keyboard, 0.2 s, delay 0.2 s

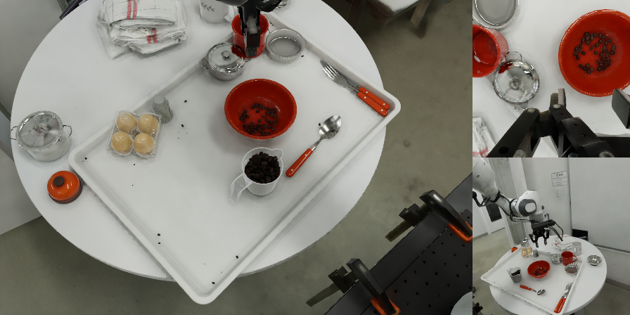R 26 611 570, 6 100 -1, 14 -1 -99, 49. Camera 828, 0 89 46, 100 0 0

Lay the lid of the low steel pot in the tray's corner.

> a11 f16 w21 q3 j1 x1
